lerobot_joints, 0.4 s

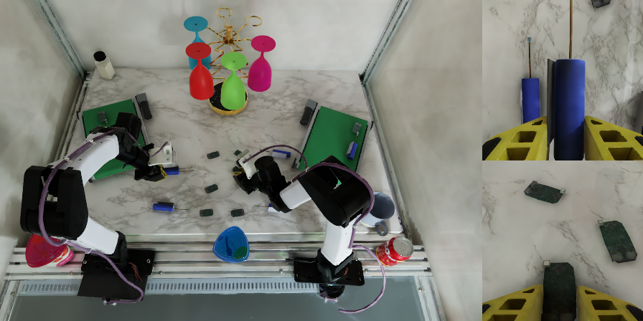R joints 40 106 30 41 -6 -3, 310 -34 12, 57 59 -56, 72 -69 1, 23. L joints -2 86 52 -49 28 76, 264 208 76, 9 -49 -87, -99 -15 -2, 22. Camera -175 -30 946, 49 0 -87, 4 -100 3
{"right_j1.pos": 40.1, "right_j2.pos": 106.1, "right_j3.pos": 30.5, "right_j4.pos": 40.9, "right_j5.pos": -6.1, "right_j6.pos": -3.5, "right_grip.pos": 25, "left_j1.pos": -2.1, "left_j2.pos": 85.9, "left_j3.pos": 52.5, "left_j4.pos": -48.6, "left_j5.pos": 28.0, "left_j6.pos": 76.2, "left_grip.pos": 24}

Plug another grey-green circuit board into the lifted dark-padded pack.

{"right_j1.pos": 38.4, "right_j2.pos": 97.2, "right_j3.pos": 32.8, "right_j4.pos": 26.9, "right_j5.pos": -9.9, "right_j6.pos": -6.1, "right_grip.pos": 0, "left_j1.pos": -5.9, "left_j2.pos": 98.5, "left_j3.pos": 64.4, "left_j4.pos": -54.3, "left_j5.pos": 28.8, "left_j6.pos": 85.3, "left_grip.pos": 0}
